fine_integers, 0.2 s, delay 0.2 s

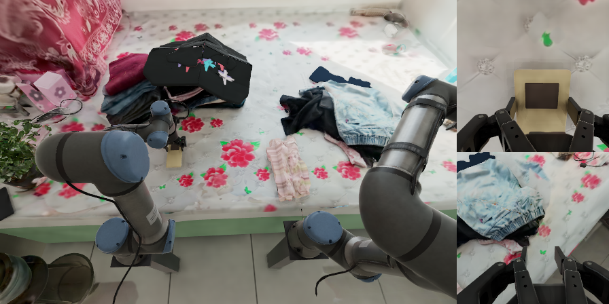R 297 -811 401, 31 -30 -90, -70 -72 0, 43. L 462 232 39, 0 0 -100, 1 -100 0, 76. Camera -186 -26 992, 55 -2 -84, -4 -100 0
29708,-81111,40144,27005,-11011,6052,4334,46216,23227,3889,-31412,-105,12,7553

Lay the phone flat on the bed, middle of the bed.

29700,-81116,40139,27002,-11019,6059,4326,44015,14314,2904,-31394,1080,15,6018
